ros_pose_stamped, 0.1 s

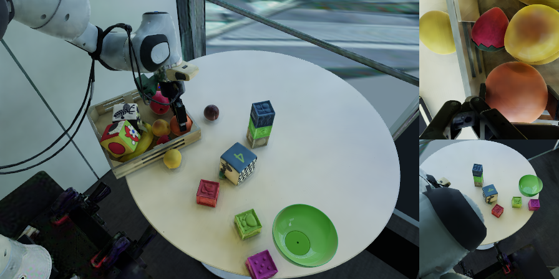R 581 1 44, -17 -30 -94, 47 81 -34, 67. Camera 191 -442 758, 46 37 -81, 63 -77 0
pose: {position: {x: 0.5810, y: 0.0013, z: 0.0441}, orientation: {x: -0.255, y: -0.951, z: 0.169, w: 0.045}}
gripper: {position: 0.0672}

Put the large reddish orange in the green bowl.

pose: {position: {x: 0.5807, y: -0.0018, z: 0.0864}, orientation: {x: -0.259, y: -0.950, z: 0.168, w: 0.046}}
gripper: {position: 0.0268}
